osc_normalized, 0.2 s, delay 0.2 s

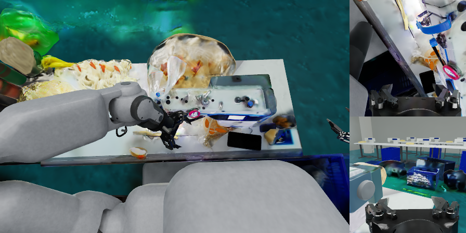R 303 -580 231, 86 44 -26, 46 -89 1, 88. L 243 -14 246, -10 -49 -87, 89 -43 15, 83. Camera 106 29 945, 28 -1 -96, -4 -100 0

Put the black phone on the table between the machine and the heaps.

[0.000, 0.000, 0.000, 0.000, 0.000, 0.000, -1.00, -0.023, -0.057, -0.045, -0.004, 0.007, 0.027, -0.99]
